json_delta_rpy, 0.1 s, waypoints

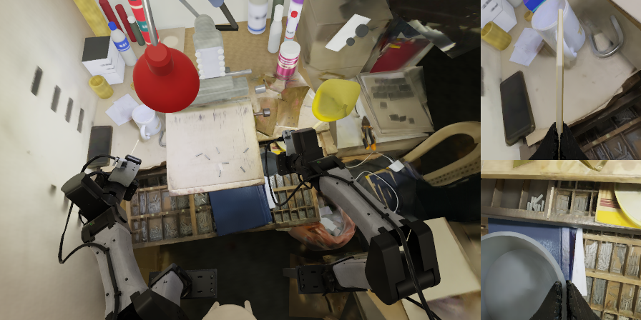R 368 -97 90, 47 28 -84, 24 -95 -18, 6. L 326 383 170, 84 7 -53, -26 -82 -52, 3. Camera 50 51 842, 40 -2 -92, -4 -100 0

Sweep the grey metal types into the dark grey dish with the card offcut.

{"right": {"position": {"x": 0.0, "y": 0.0, "z": -0.4}, "rotation": {"roll": -0.4, "pitch": 0.2, "yaw": -0.6}, "grip": 0.00}, "left": {"position": {"x": -10.8, "y": -29.8, "z": -2.2}, "rotation": {"roll": -5.6, "pitch": 2.3, "yaw": 3.0}, "grip": 0.00}}
